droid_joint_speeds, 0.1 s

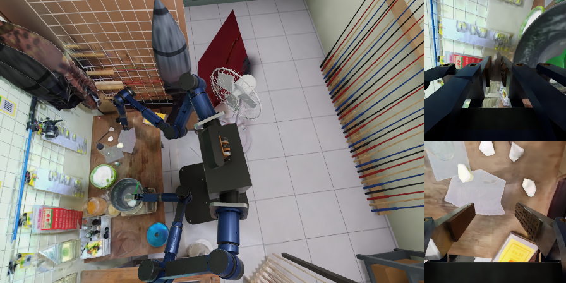R joints 157 -127 -97 -47 85 -52, 510 -474 103, 22 2 -98, 4 -100 -1, 63. L joints -158 -83 102 17 -94 152, 472 32 259, 96 -23 -17, -21 -18 -96, 13. Camera 47 254 1516, -7 -34 -94, -98 19 0

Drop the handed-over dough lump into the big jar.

[0.10, 0.27, 0.54, -0.56, -0.28, 1.75, 0.14, 0.00, -0.04, -0.28, -0.30, -0.72, -0.34, 0.85]
